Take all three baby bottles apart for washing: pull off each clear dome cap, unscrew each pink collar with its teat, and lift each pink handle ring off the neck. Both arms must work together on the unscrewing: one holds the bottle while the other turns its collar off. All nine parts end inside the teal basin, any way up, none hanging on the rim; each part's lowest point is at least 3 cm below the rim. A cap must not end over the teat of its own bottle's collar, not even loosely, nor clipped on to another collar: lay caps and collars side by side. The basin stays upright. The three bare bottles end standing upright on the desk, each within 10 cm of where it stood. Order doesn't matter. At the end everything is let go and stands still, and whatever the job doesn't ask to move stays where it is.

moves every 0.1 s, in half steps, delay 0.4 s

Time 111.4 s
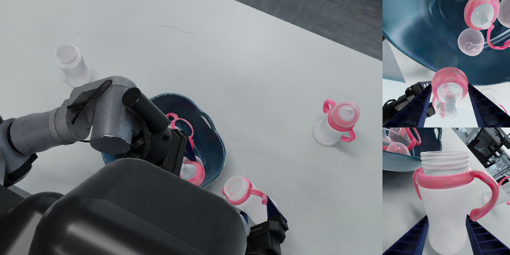C572 R537741287501550586581448529060e564675176 L499729299539591483522508597060e408687304

L486538502520520515490e515488522
L489536501519522515490
L496524500512514512490
L499518498504506505490
L502518499
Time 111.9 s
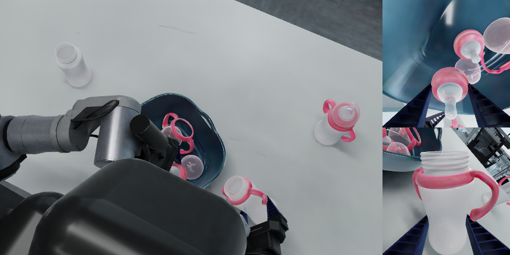C572 R537741287501550586581448529060e564675176 L489741301523597496539494592060e406685306

L502520499e498494505
L502518499e499492507
L501512502
L502510499
L502510499
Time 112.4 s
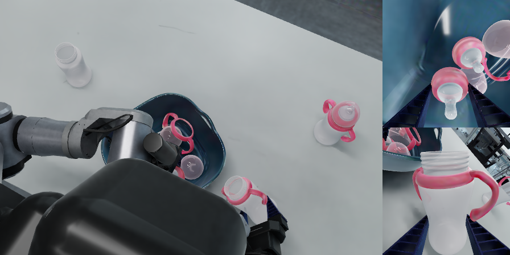C572 R537741287501550586580448529060e564675176 L488747301517598502548490587060e409685307

L502510499
L502510499
L501504497500500500514
L501500497500500500510
L501498497500500500507
